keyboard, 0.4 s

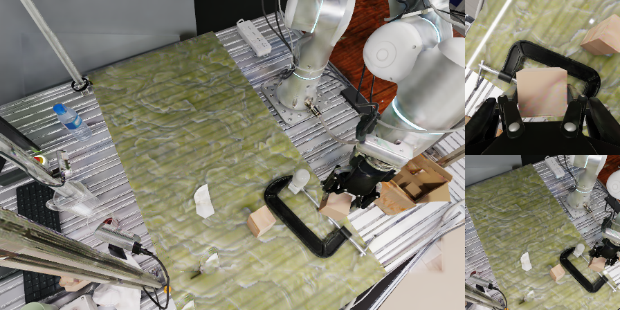R 301 683 213, -14 97 -22, -90 -3 44, 60. Camera 894, 3 89 46, 100 -4 0

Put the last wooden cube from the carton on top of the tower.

> a103 f9 s10 e19 l2 x41
